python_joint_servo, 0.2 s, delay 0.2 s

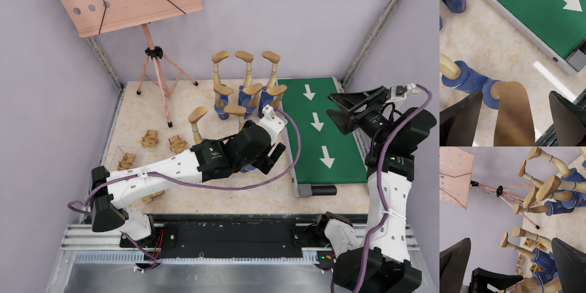R joints -25 53 51 1 -51 67, 302 -284 360, 90 43 -1, 15 -34 -93, 93. L joints -68 91 85 -28 -20 -12, 216 -92 255, 60 -60 -53, -71 -71 -1, 74. Camera -117 19 860, 50 3 -87, 0 -100 -4
right.servo_j([-0.444, 0.917, 0.882, 0.014, -0.892, 1.171])
right.gripper.move(0.093)
left.servo_j([-1.191, 1.589, 1.482, -0.491, -0.348, -0.211])
left.gripper.move(0.074)

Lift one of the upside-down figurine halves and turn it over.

left.servo_j([-1.179, 1.628, 1.462, -0.477, -0.310, -0.227])
